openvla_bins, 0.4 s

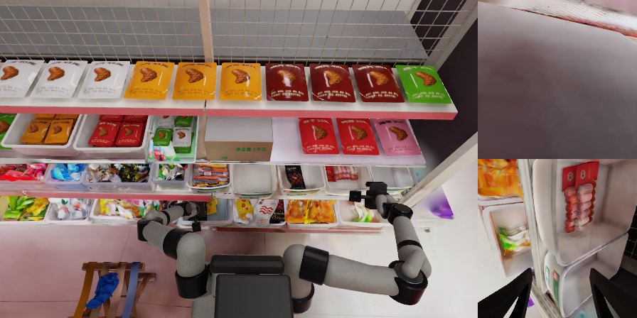R 537 137 1188, 1 -10 100, 2 -100 -10, 59. L -221 273 1522, 2 20 98, -99 15 -1, 63. Camera 1486, 1 -54 -84

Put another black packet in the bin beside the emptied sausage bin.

128 128 128 128 128 128 171 136 128 113 134 129 141 160
